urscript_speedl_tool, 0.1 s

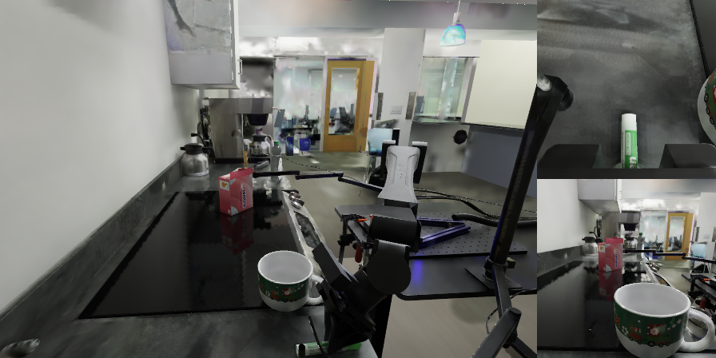R 115 428 376, -70 71 -9, -13 0 99, 15. Camera 441, 0 29 96, 100 0 0

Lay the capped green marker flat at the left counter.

speedl(in_tool([0.000, 0.000, 0.000, 0.00, 0.00, 0.00]), a=5)
rq_move(113)
